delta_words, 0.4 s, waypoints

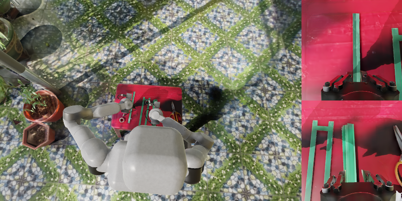R 54 1307 312, 3 96 26, 100 -1 -8, 37. L -161 1367 391, 3 97 23, 99 1 -14, 15. Camera 1378, 1 95 31, 100 -1 0

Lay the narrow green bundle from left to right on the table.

R right 0 tipaway 0 close 1 L right 1 up 2 near 2 tipaway 0 close 5
